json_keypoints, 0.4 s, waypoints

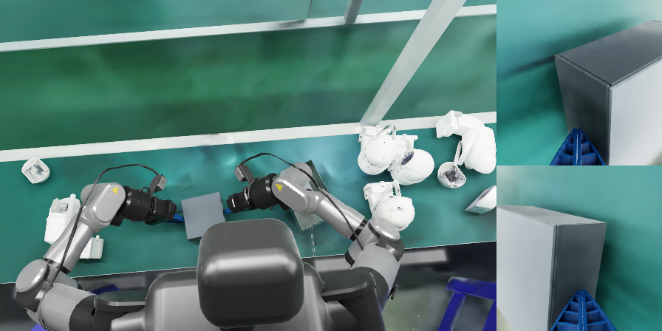R 304 28 64, -6 68 -73, 24 -70 -68, 0. L 287 168 62, -11 -61 -79, 4 -79 61, 0. Camera 20 -33 1331, 32 -1 -95, -8 -100 -1
{"right": {"points": [311.2, -54.0, 150.9, 301.4, 35.0, 70.3, 306.1, 21.0, 56.8]}, "left": {"points": [300.1, 241.2, 156.2, 287.1, 160.5, 67.8, 286.2, 176.4, 55.7]}}

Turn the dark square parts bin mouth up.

{"right": {"points": [304.9, -95.5, 184.0, 299.0, -1.1, 109.6, 308.4, -12.9, 96.5]}, "left": {"points": [308.0, 206.5, 186.2, 294.5, 114.7, 109.5, 300.2, 127.8, 95.5]}}
